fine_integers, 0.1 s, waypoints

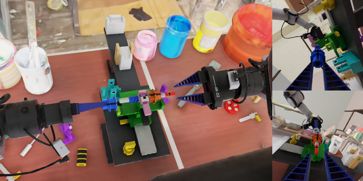R 368 -111 242, 4 100 -1, 94 -3 34, 32. L 373 104 236, -5 -100 -2, 47 0 -88, 23. Camera 38 198 856, 49 -26 -83, -28 -95 14
36804,-11061,24190,-10599,-14594,-14826,3248,37299,10447,23590,5470,19807,-19591,2332

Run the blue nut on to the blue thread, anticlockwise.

36758,-10984,24212,-10561,-14554,-14809,3280,37500,10391,23787,5055,19617,-19849,1
